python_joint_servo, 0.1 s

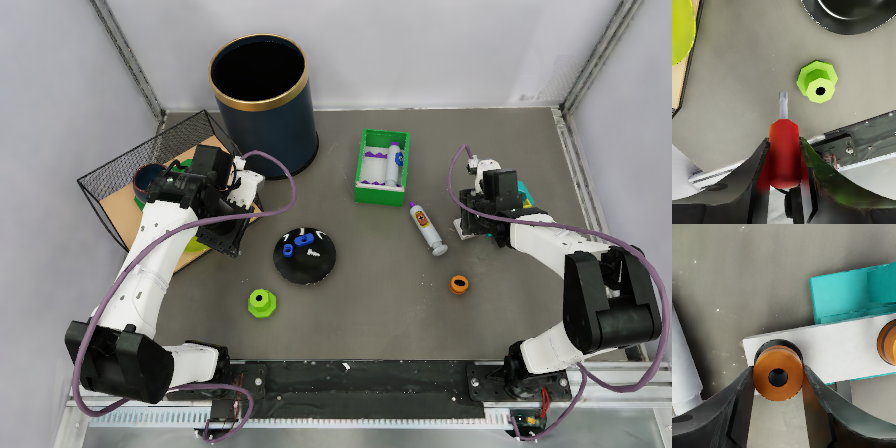R joints 9 87 44 -7 1 1, 354 -255 53, 63 8 -77, 13 -99 0, 38. L joints -11 74 73 -74 3 13, 222 265 188, 25 -10 -96, -42 -91 -1, 22. Camera -157 31 965, 48 3 -87, 1 -100 -3
right.servo_j([0.150, 1.520, 0.770, -0.117, 0.022, 0.017])
right.gripper.move(0.038)
left.servo_j([-0.200, 1.289, 1.269, -1.284, 0.054, 0.229])
left.gripper.move(0.022)

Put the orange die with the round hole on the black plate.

right.servo_j([0.151, 1.505, 0.788, -0.134, 0.027, 0.020])
right.gripper.move(0.000)
left.gripper.move(0.000)
